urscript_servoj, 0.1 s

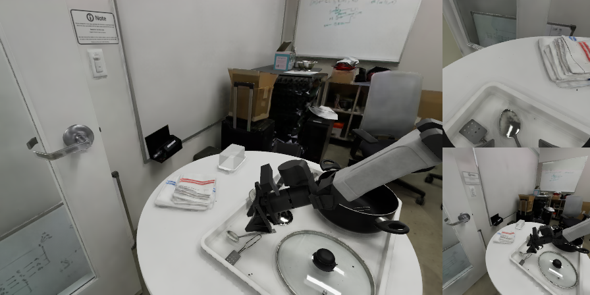R joints 12 159 107 21 -19 -11, 621 177 76, 72 49 -49, 56 -83 0, 57. Camera 346 590 579, 62 -64 -46, -71 -70 1
servoj([0.2022, 2.7751, 1.8636, 0.3644, -0.3378, -0.1982])
rq_move(58)

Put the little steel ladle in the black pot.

servoj([0.2173, 2.8219, 1.9307, 0.3449, -0.3484, -0.1885])
rq_move(55)
